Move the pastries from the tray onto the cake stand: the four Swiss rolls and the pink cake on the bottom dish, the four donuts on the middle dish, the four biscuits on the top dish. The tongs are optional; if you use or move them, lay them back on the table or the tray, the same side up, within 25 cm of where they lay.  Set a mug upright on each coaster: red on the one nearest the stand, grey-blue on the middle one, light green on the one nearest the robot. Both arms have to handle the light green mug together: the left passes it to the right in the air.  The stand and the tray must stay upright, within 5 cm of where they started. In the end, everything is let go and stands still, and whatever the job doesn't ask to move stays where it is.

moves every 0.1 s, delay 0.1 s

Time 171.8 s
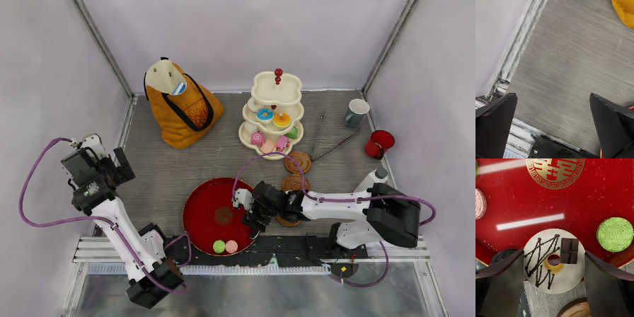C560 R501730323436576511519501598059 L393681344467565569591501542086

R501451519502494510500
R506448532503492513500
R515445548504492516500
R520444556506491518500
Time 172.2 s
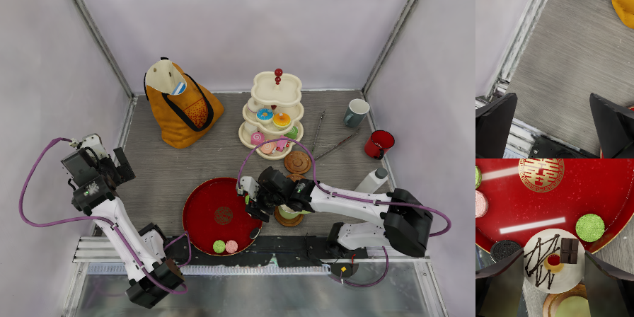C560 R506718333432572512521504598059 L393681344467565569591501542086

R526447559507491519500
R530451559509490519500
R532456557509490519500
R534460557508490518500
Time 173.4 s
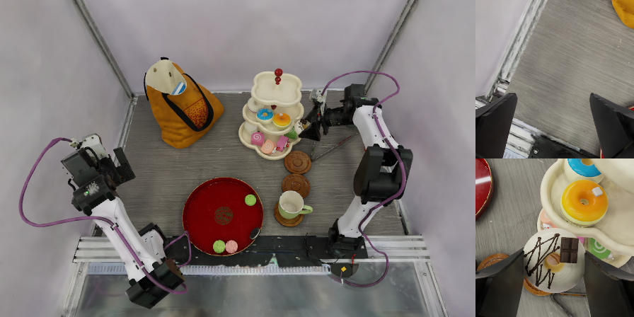C560 R553691399412540526530503595059 L393681344467565569591501542086

R531475550506498515500
R525479548506499514500
R512484538506499512500
R502486533507499509500
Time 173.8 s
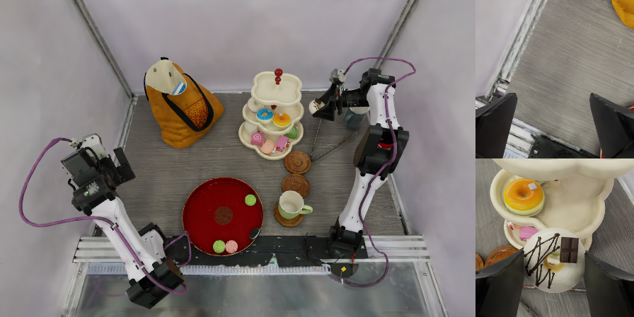C560 R565689418410531529531501595059 L393681344467565569591501542086

R487490517505498508500
R477491508504498506500
R479490503504498506500
R481484501505497505500
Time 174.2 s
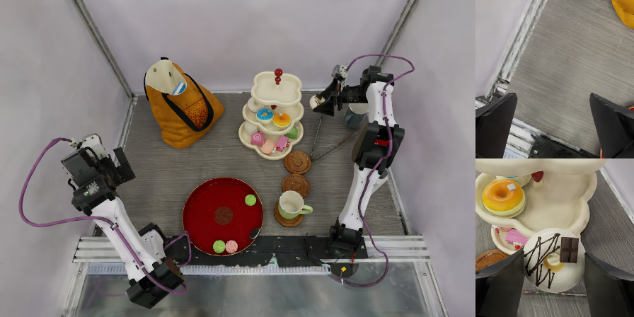C560 R564694421409529529532506595059 L393681344467565569591501542086

R487472502509497503500
R491469501510498503500
R492469501510498503500
R492471500509498503500
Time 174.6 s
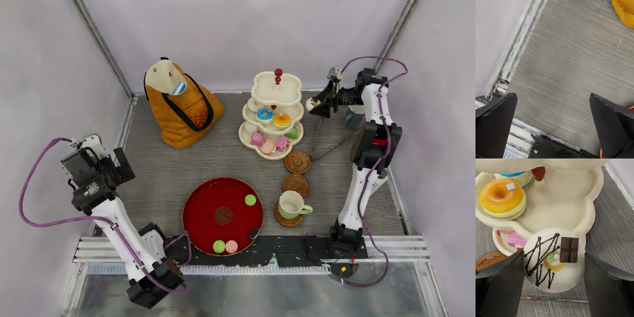C560 R563694422408529528531505595059 L393681344467565569591501542086

R492473499508498503500
R493480499506498503500
R495489500503499502500
R498498501
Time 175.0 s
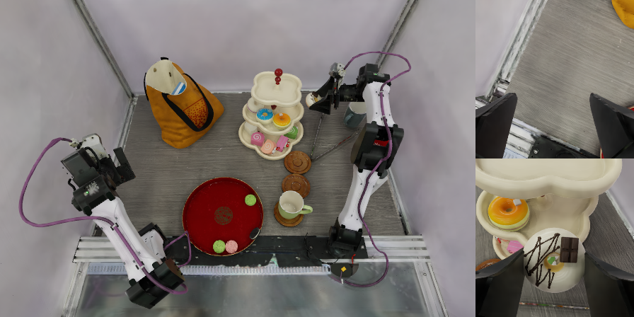C560 R561686422407524529529499596059 L393681344467565569591501542086

R500503502
R501504501
R501504500
R501505500
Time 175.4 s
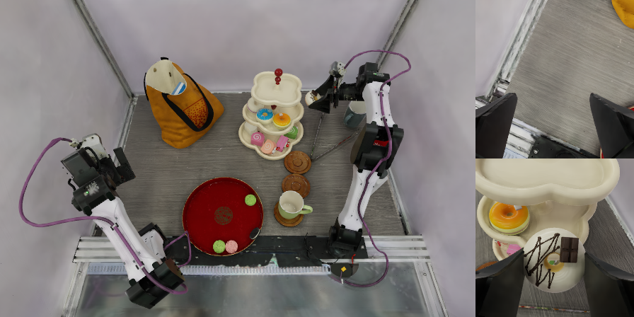C560 R560686422407523529529499596059 L393681344467565569591501542086

R501504500
R501504500
R501504500
R501504500
R501504500
R494505507500501499500
R488506514502502498500
R479508515502502498500
R473503515503502497500
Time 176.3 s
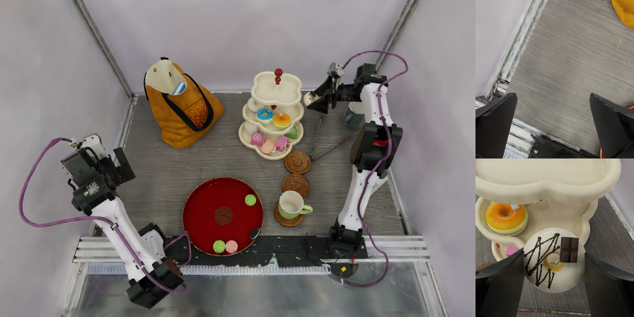C560 R557690424407523528530502596059 L393681344467565569591501542086

R472498514504502497500
R473496515505502497500
R480503513505502497500
R485510511504503497500
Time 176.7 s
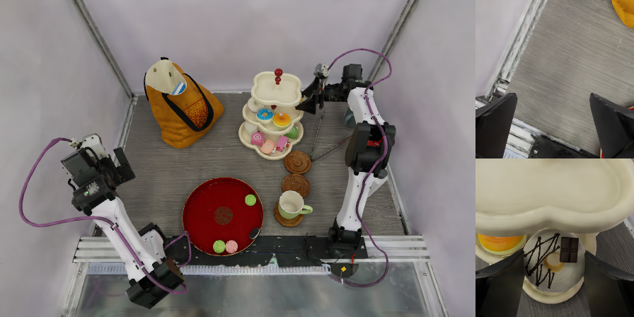C560 R547691426406523527528501596059 L393681344467565569591501542086

R493516508503503497500
R499516506503503497500
R502512505503503497500
R503512504503502497500
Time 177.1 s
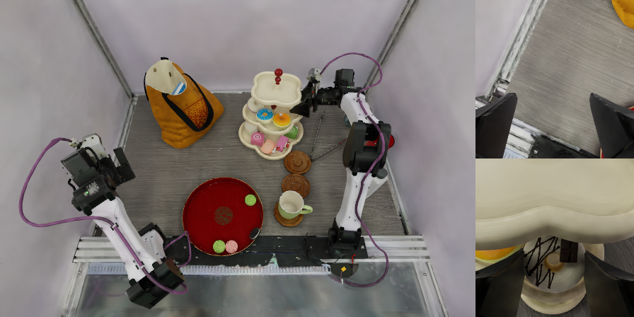C560 R545698426406523527528502596059 L393681344467565569591501542086

R503508504502502497500
R503504504503502497500
R503503504502502497500
R503503504502502497500
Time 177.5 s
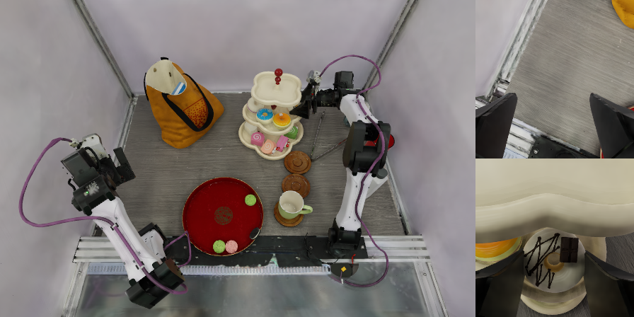C560 R545699426406523527528502596059 L393681344467565569591501542086

R503503504502502497500
R503503504502502497500
R502502503502502498520
R502502502502502498520
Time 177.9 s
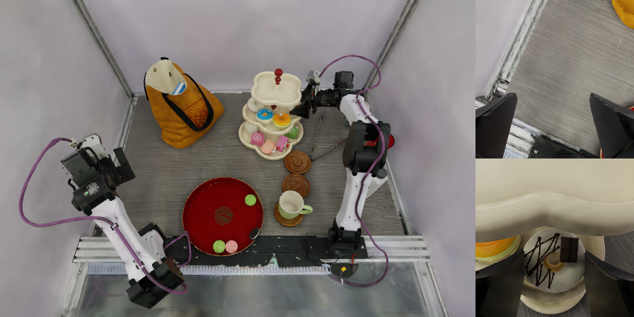C560 R545699427407524528529501596062 L393681344467565569591501542086

R501501501501501499516
R501496501
R500495500
R500495500
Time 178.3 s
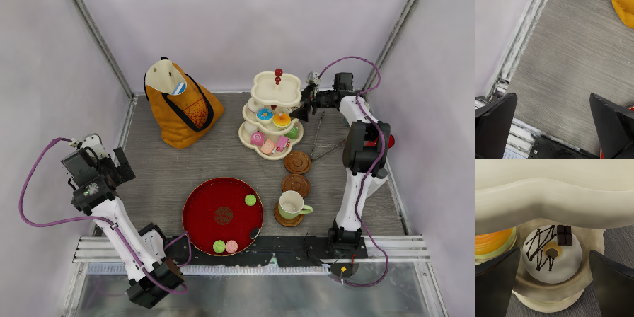C560 R545701427408525529530500595078 L393681344467565569591501542086

R500495500
R500495500
R500497500
R500498500
R500498500
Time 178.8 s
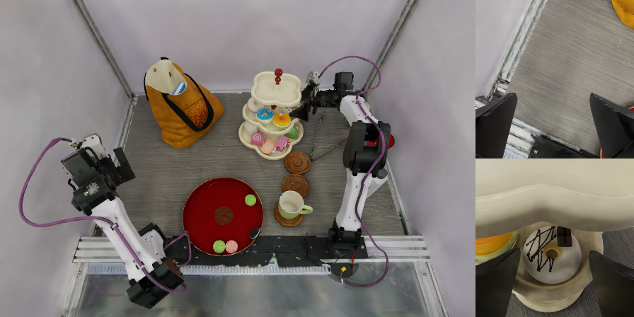C560 R545700427408525529530500595078 L393681344467565569591501542086

R500498500
hold
hold
hold
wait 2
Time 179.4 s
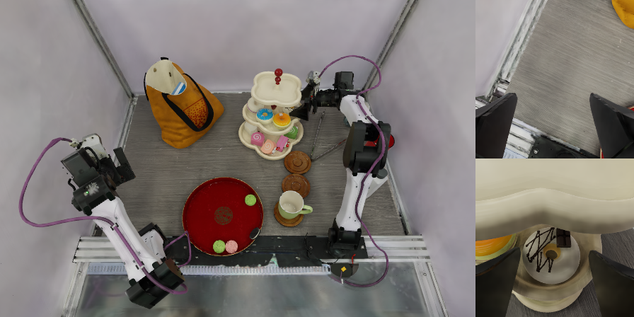C560 R545700427408525529530500595078 L393681344467565569591501542086

R503497497
R507495494499499500500
R510491493
R512488493
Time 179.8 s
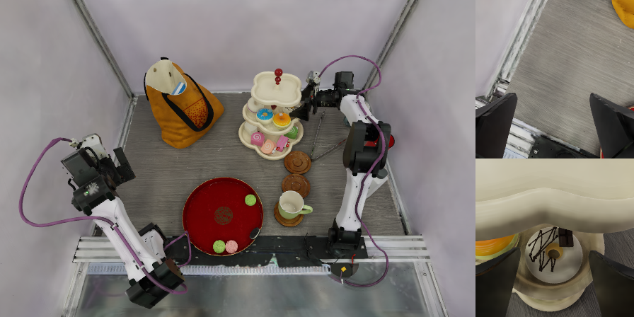C560 R546699426408526528530501596078 L393681344467565569591501542086

R514489492
R514491491499499501500
R514489488
R515485487499498502500
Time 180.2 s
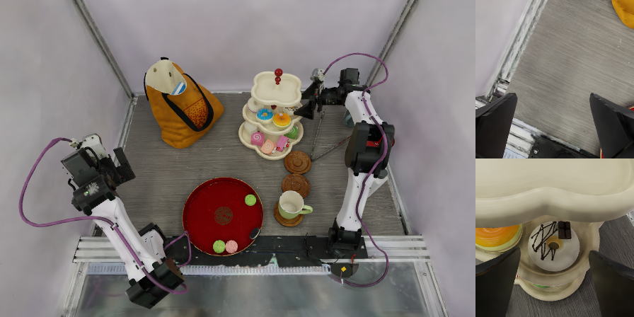C560 R550695425408527529530501595078 L393681344467565569591501542086

R518481485498498503500
R521478485498498503500
R522480488499498502500
R521487491499499502500
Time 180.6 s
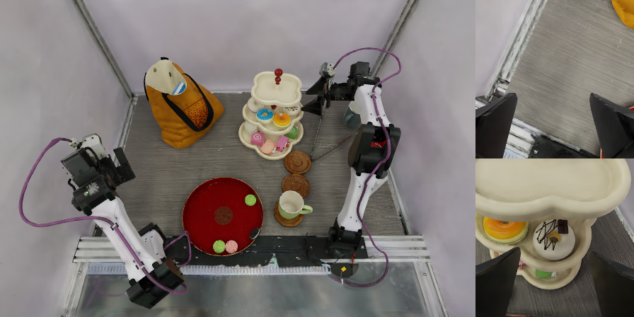C560 R557684423409527530530496595078 L393681344467565569591501542086

R513503491497500501500
R506518490495501499500
R494526478494502496500
R486523466496504493500
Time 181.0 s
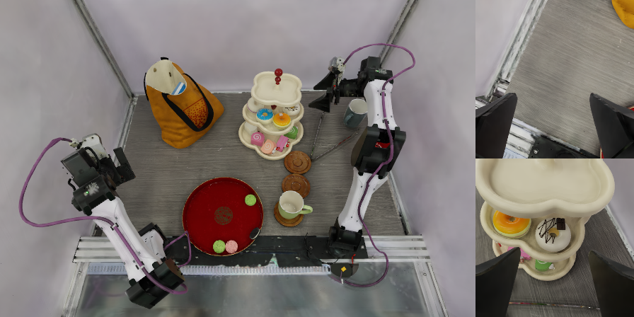C560 R559684419409528530531498595078 L393681344467565569591501542086

R476516451498506489494
R467511447500507487494
R462517444498508486493
R462527445495509486500
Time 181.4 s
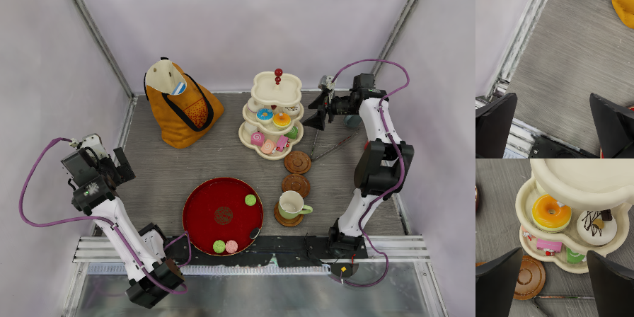C560 R549685398413538532534498594072 L393681344467565569591501542086

R466535446492511486495
R468537446491513485500
R470536445491514485495
R470534445491515485500
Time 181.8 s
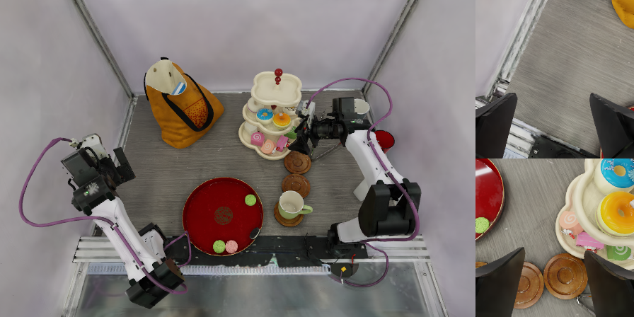C560 R535692375420551532537499593067 L393681344467565569591501542086

R471534446492516486495
R471536448491517486500
R472537451492517487500
R473536455492518487500
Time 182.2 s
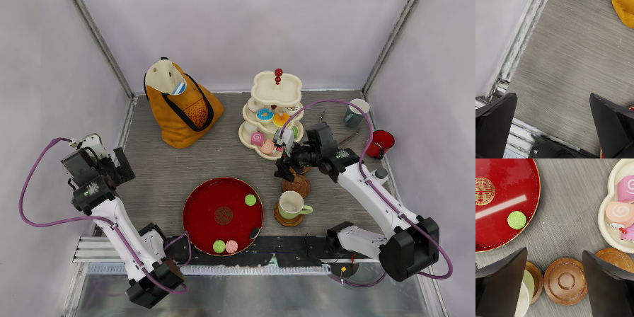C560 R522698352428562531540500592063 L393681344467565569591501542086

R473537458493518488500
R471537459494518489500
R470541457495517489500
R468543456496516490500
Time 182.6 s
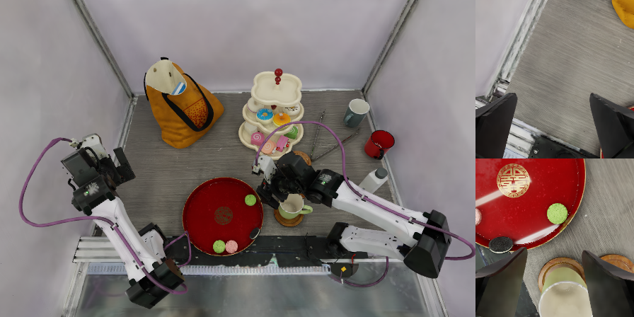C560 R511705331436572528542502591063 L393681344467565569591501542086

R472545461496515490500
R476545466497513491500
R484537478499511493500
R488532486501508494500
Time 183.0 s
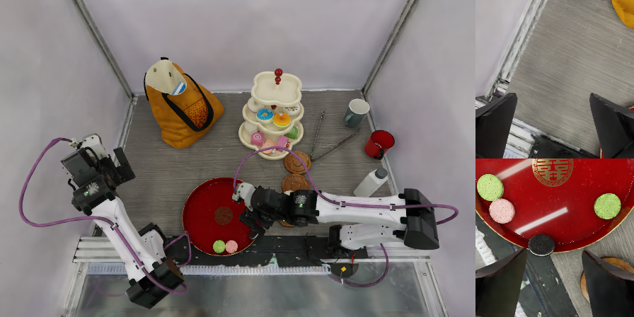C560 R502716314445580524544503590063 L393681344467565569591501542086

R493523496502507496500
R496517503503506498500
R498513508504505499500
R498512508504505499500
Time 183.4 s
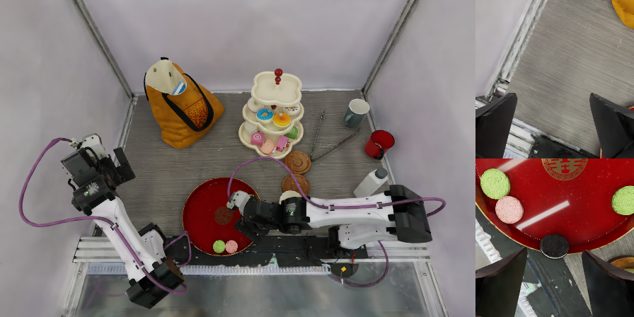C560 R501718312447581525546503589063 L393681344467565569591501542086

R499513508504504498500
R499513507504504498500
R500512506503503498500
R501509504502502498500
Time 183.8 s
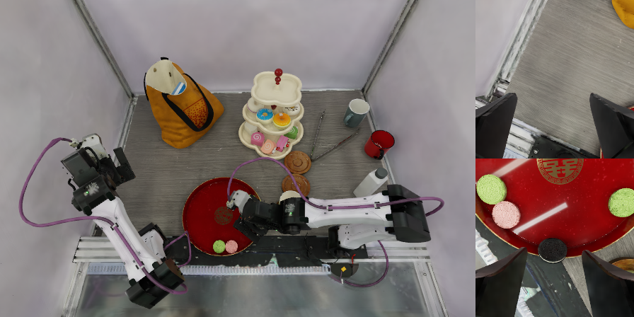C560 R501720314448581528549501587063 L393681344467565569591501542086

R500504502
hold
hold
hold
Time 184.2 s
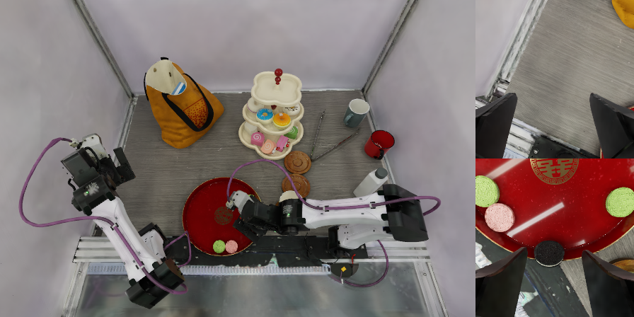C560 R500721314449580530550500587063 L393681344467565569591501542086

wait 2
R499507496499503500500
R498514492498508501500
R497522492498507501500
R497525495499505501500
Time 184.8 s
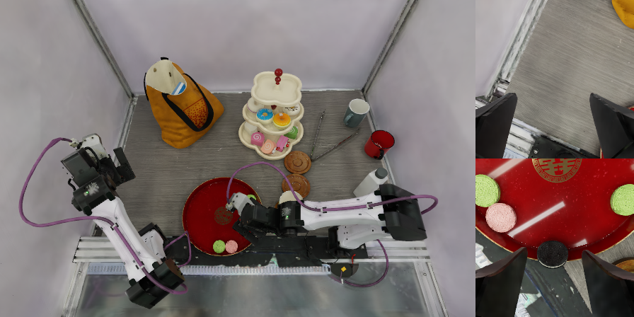C560 R501725312450581530552500585063 L393681344467565569591501542086

R496522501500503502500
R495519502
R496515502501501502500
R499514502500500500500
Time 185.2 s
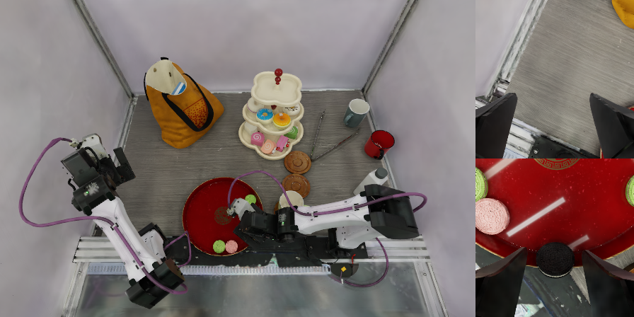C560 R501733312452582531554500584063 L393681344467565569591501542086

R498507501
R498503501
hold
hold
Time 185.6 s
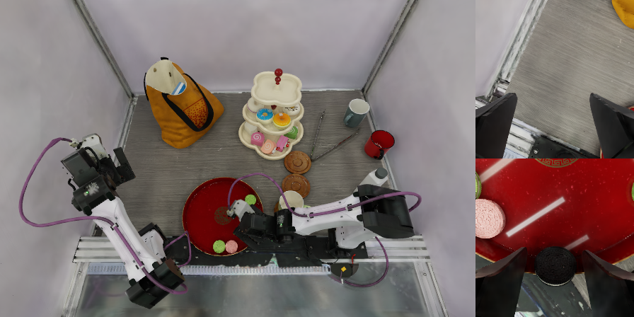C560 R501735312452582531554500584063 L393681344467565569591501542086

hold
hold
R501500501500500500494
R501500501500500500494
R501500500500500500487
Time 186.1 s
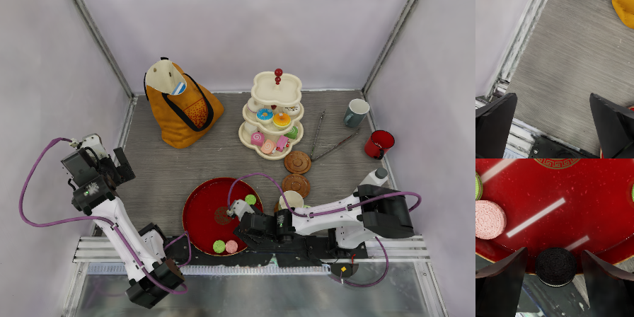C560 R501735312452582531554500584057 L393681344467565569591501542086

R500500500500500500487
R500500500500500500487
R500499500500500500487
R500499500500500500487
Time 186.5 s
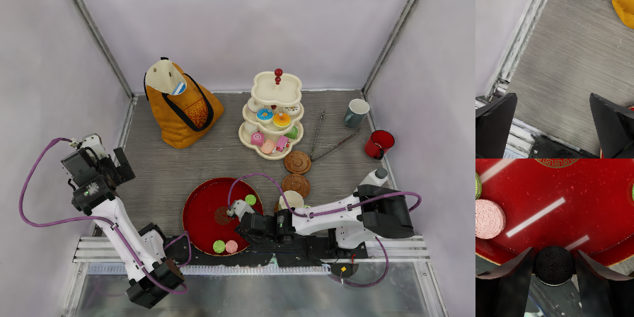C560 R501735312452582531554500584045 L393681344467565569591501542086

R500500500500500500487
R500500500500500500494
R500499500500500500494
R500500500500500500494
